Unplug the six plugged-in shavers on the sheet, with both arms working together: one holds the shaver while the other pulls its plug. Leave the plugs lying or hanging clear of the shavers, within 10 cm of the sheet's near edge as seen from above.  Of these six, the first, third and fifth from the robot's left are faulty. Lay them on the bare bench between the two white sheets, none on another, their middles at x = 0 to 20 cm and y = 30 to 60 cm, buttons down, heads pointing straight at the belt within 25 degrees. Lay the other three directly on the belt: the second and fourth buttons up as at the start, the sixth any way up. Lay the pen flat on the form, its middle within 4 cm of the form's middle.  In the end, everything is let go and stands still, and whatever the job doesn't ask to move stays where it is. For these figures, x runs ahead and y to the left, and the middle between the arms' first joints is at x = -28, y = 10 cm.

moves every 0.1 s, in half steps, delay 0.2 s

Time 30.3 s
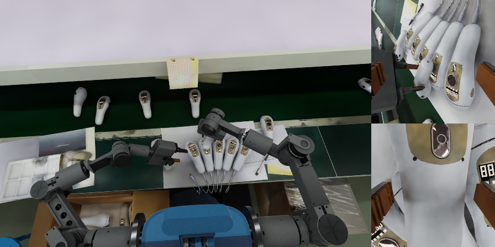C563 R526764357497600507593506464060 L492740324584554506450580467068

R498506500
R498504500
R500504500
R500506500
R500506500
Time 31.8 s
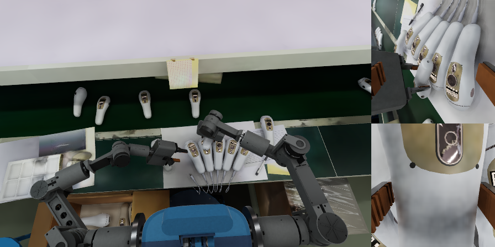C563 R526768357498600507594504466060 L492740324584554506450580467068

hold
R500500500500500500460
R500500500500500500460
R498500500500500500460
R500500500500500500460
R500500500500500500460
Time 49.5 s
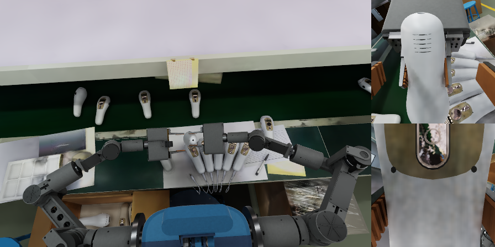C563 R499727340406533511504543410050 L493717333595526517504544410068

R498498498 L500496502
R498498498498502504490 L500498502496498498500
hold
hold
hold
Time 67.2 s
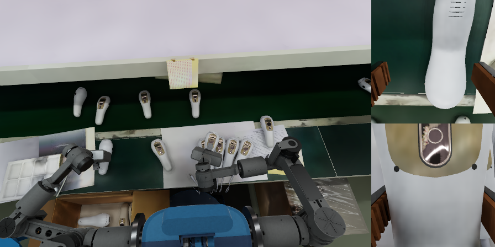C563 R525760337517585549594500467051 L396759331504597523400505496061

L730484537522520463500
L720478508514520463500
L679478486508516468500
L611486482505512480500
L538496492502506492500
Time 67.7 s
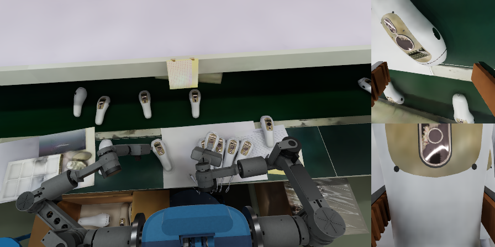C563 R525760337517585549594500467051 L452755339539585537408536514061

L506500498
hold
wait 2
L522508497500502496500
L583526482501506482500
L653538454500514466500
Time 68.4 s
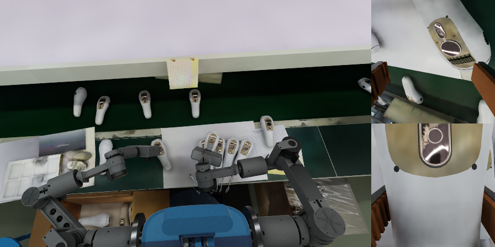C563 R525760337517585549594500467051 L459755338544582536410540518061

L697532417497522454500
L704508387493524446500
L671484383491522449500
L605478416492514468500
L538490466497506488500
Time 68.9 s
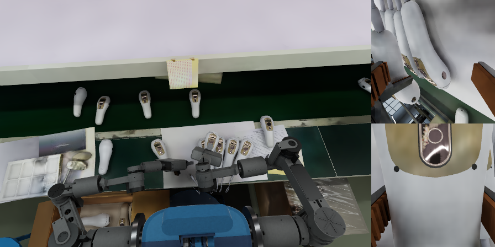C563 R525760337517585549594500467051 L506759316579557523439574529061

L506498494
hold
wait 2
L518512507
L549532515504502498500
L553532511
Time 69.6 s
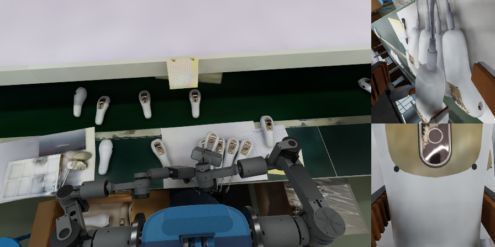C563 R525760337517585549594500467051 L512759313582553520443577529061

L528514502
L506502498
hold
hold
hold
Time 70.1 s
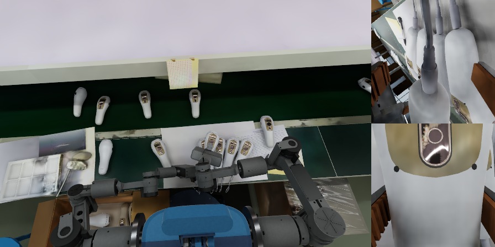C563 R525760337517585549594500467051 L519763314583552520444577531061

L500500500500502500460
L500500500500502500460
L500500502500500500465
L500500500500500500476
L500500500500500500492
L500500500500500500492
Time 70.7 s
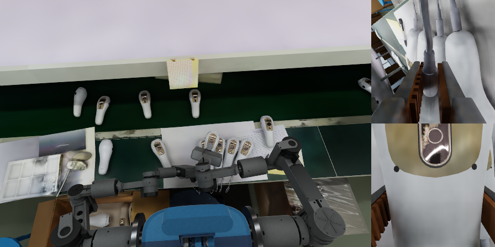C563 R525760337517585549594500467051 L519763314583552519445577531009

L500500500500500500492
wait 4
L497504488
L488508463
L488506459
R504498504 L495504478
hold
hold
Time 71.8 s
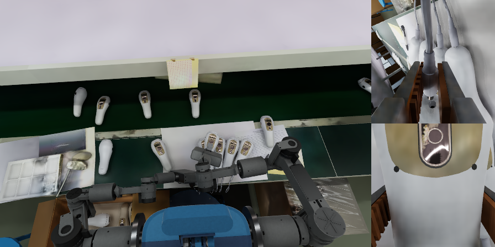C563 R525760337517585549594500467051 L518764308583551520445577531009

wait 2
R502502508
R506504536498494500490
R514504569498486500490
R523502593500482500490
R532496612502480502490
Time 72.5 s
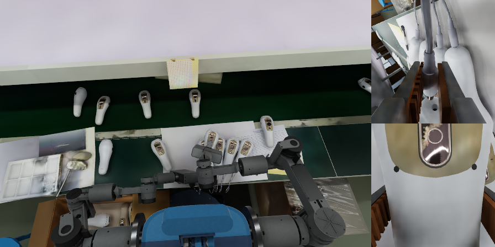C563 R526761344514586549596499473051 L518764308583551520445577531009

R538488616504480502490
R542482608506482500490
R537480586506486500490
R527486552504492500490
R511494519
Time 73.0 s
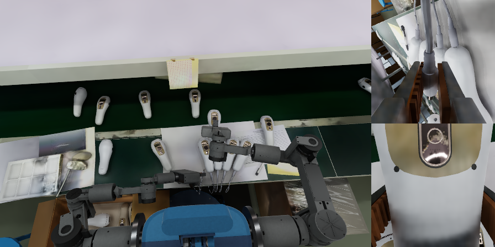C563 R535758372504584554600500492051 L518764308583551520445577531009

hold
hold
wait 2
R500504506
R499512520498496500490
R498524540494490502490
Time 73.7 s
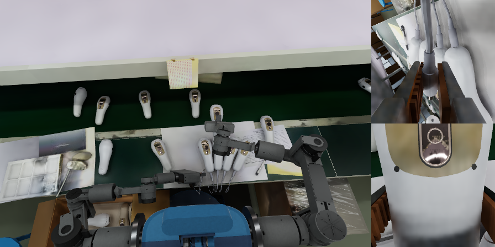C563 R537757376504583555600501492051 L518764308583551520445577531009

R501534558494486502490
R506536570496484502490
R514536581498484504490
R521534585502484502490
R531528584506486502490
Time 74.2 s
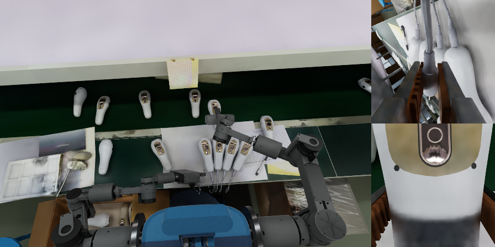C563 R538765393495585552600502507051 L518764308583551520445577531009

R536522576508490502490
R538516566508492500490
R533510550508494498490
R521506527
R505504510
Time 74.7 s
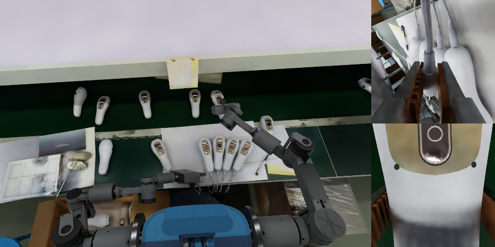C563 R548771412490581557599501517051 L518764308583551520445577531009

R500500502
hold
hold
hold
hold
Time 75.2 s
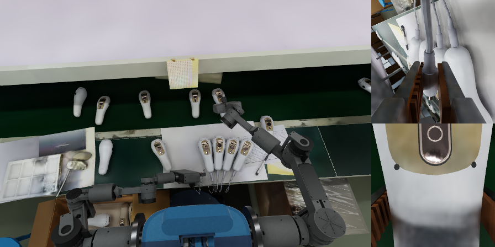C563 R548771413489581557598501518051 L518764308583551520445577531009

R500504500 L498508502501502510492
R500506500 L498518502501502520492
R498508500 L500520502501502522492
R500508500 L500520500501502520492
R500506500 L500518500501502518492
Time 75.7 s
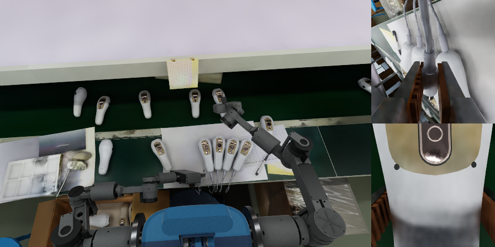C563 R549772413489581557599501517051 L517768308577561519437571532009

R500504500 L500510500501502512492
R498506500500498500490 L500510500500502506492
R498508500 L500514500500500504492
R500506498 L500512500500500504492
R500506498 L502510500
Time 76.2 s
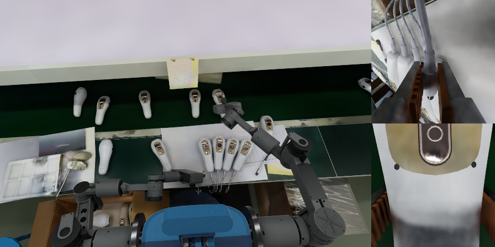C563 R549774413489581557598501518051 L517771309571568519430563533009

R500506500 L500510500500500504492
R500506500 L500510500
R500506500 L502508500
R500504500 L500508500502502502492
R500504500 L500506500
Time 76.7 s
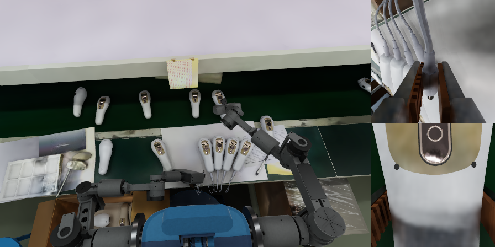C563 R549775413489581557598501518051 L517774309569570518428562532009

L500506500
R498504500 L500506500500500502492
L500504500
R500502500 L500504500
R500502500 L500506500500500502492
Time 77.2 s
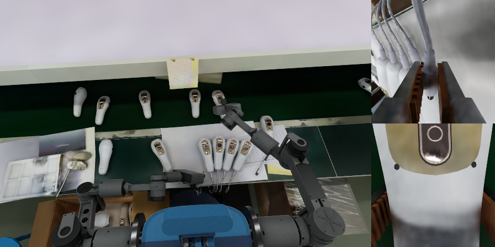C563 R549776413489581557598501518051 L517775309568571518428560533009

R500504500 L500506500
L500504500
R500504500 L500504500500500502492
L500504500
R498502498 L500504500
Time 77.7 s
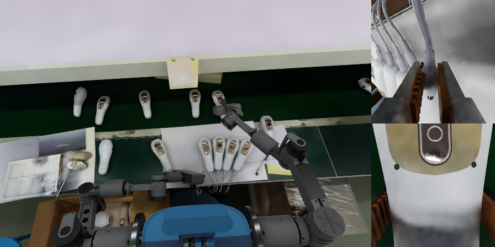C563 R549777414489581557598501518051 L517777309567572518427559533009

R498502500 L500504500502502502492
R500504500 L500506500
hold
hold
hold
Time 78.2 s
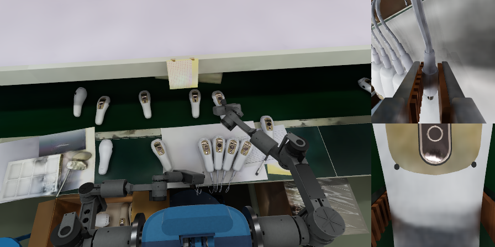C563 R549777413489581557598500518051 L517778309566573518426558534009

hold
hold
R500500500500500500514 L500500500500500500514
R500500500500500500510 L500498500500500500512
hold
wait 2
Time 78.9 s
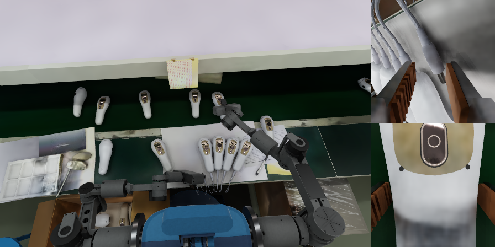C563 R549777413489581557598500518061 L517778309566573518426558534021

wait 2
R500490500 L500490500
R502480500 L500478500
R500476500 L498474500
R502476500 L494476500
R500476500 L490476499
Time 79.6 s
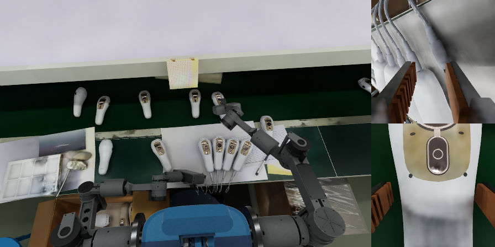C563 R548774414489581558598500519061 L517774308566573518426559534021

R502474502 L488476501
R500474502 L486478501
R500478500 L486482499
R500480500 L486480499
R502478500 L486478501
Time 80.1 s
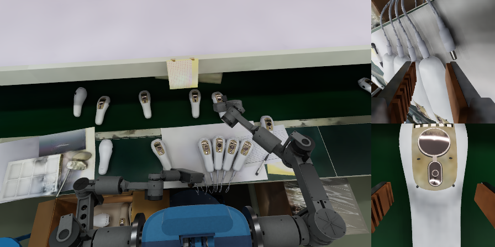C563 R548767414489581558598500519061 L514768308566573518426559534021

R500486500 L492488502
hold
hold
hold
L492502502498500498500
